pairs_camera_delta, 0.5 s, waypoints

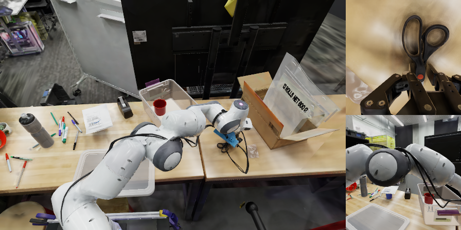R 338 160 1148, 6 62 78, -67 -55 49, 29. Camera 976, 1 -66 -75

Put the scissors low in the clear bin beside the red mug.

position x=+4 y=-2 z=+4 rotation rx=+0.6 ry=+0.4 rz=+0.3 grip=-28
